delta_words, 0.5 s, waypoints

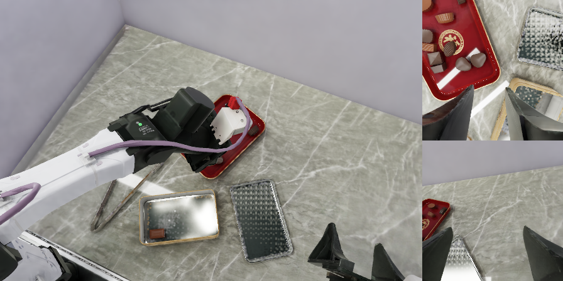R 251 541 42, 37 0 93, 92 18 -36, 89. L -6 622 241, 58 78 23, 40 -3 -91, 42. Camera 773, -1 92 40, 100 1 0

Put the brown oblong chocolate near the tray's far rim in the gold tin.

R right 0 L right 66 down 51 away 169 tipaway 2 ccw 28 tipright 1 open 9
